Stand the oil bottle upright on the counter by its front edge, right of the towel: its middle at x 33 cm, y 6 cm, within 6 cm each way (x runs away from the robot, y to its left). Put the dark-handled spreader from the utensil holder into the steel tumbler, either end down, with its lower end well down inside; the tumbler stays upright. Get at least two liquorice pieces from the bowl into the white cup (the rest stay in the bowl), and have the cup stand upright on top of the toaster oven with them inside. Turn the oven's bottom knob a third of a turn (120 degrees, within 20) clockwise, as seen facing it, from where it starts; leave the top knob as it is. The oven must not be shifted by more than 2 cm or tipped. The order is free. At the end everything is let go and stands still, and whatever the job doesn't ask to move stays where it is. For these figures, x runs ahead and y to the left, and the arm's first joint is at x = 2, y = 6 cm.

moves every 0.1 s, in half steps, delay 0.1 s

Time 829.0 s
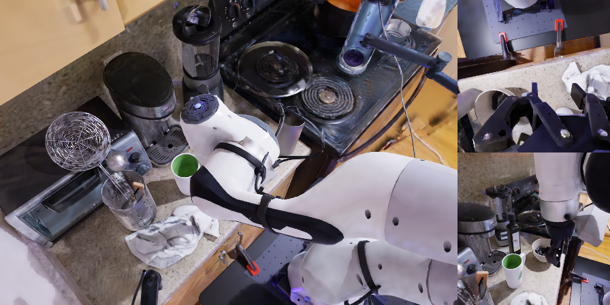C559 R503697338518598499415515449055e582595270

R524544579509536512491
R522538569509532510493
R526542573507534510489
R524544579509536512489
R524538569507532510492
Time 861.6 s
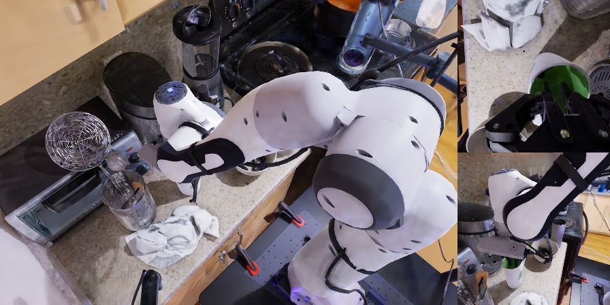C559 R467721366501600501419500559021e547589307

R496504502
R496500502
R496498504
R496496504
R498496502
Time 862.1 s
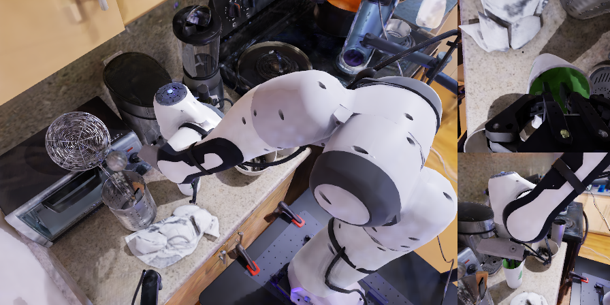C559 R467722366501600501419500559021e546590308

hold
R502484500500494500500
R502470500498488500500
R504436500500474498500
R508404496498462498500
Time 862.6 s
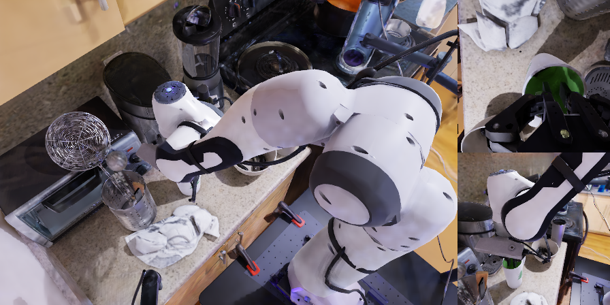C559 R466721367500600502418499557021e547590307

R512400493500454500500
R513408489500448500500
R515440483498446502500
R515466479496444502500
R515484479496444502500
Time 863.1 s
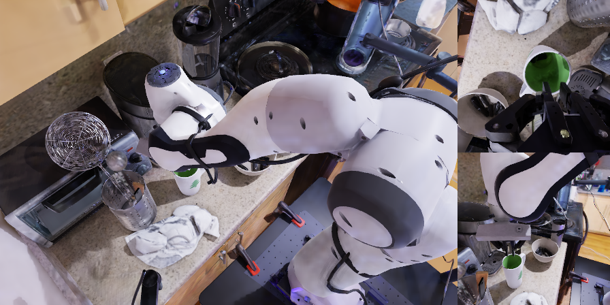C559 R466707369501600505405499531021e551588301

R515492477496442500500
R517494477496442502500
R517494477498442502500
R517492479500444504500
R515492479500444504500
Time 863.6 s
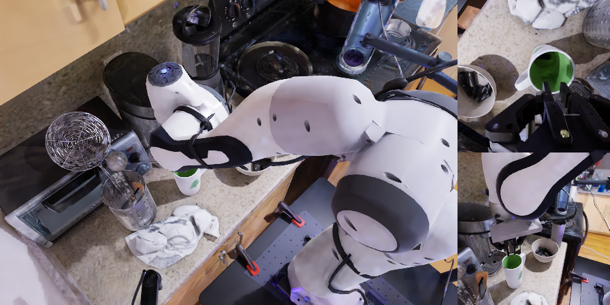C559 R467707369500600506400501493021e552588300

R513490481500442506500
R513492481500442506500
R513492481500442506500
R511492481500442506500
R511492481500442506500
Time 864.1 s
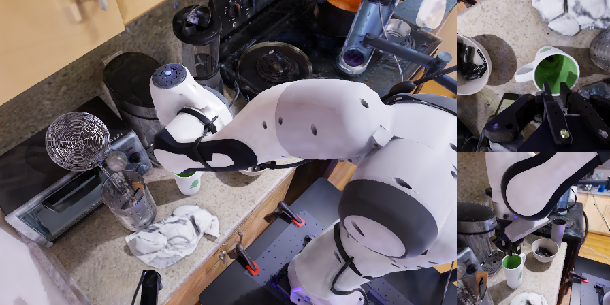C559 R469706368499600507408501462021e554588298

R511492481500442508500
R511494481500442508500
R511494481500444508500
R511494481501444512500
R509494479501446518500
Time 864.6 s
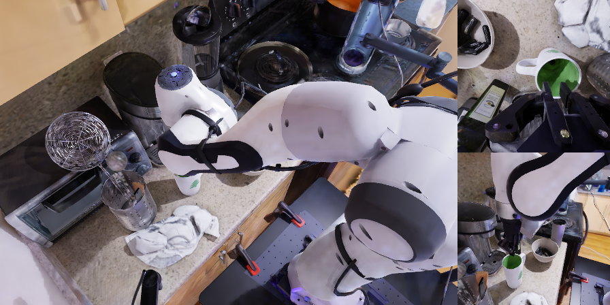C559 R470706368496600507426502432021e556588297

R511494479501448526500
R515494479502450530500
R517494479502450534500
R517494479502452536500
R517494479504452538500
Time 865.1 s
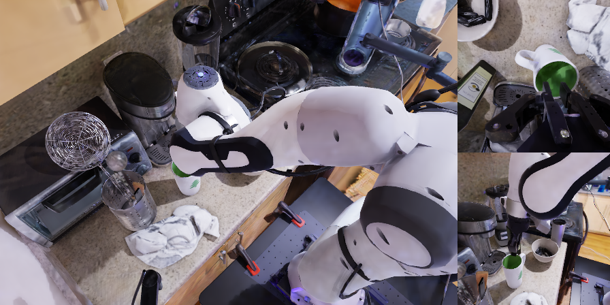C559 R471706368479598504454494411021e561588295

R515494477504452538500
R515494477504452538500
R513492477504452538500
R511492477504452538505
R509492477504452540505
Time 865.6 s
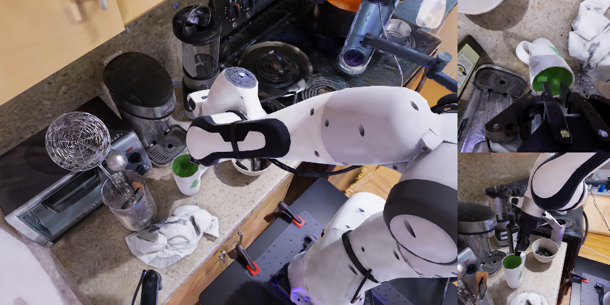C559 R473707368462592498480489403022e568588296

R509492477504452540500
R507492478502452540500
R507492476502452540500
R503490474500452540500
R501488474500452540500
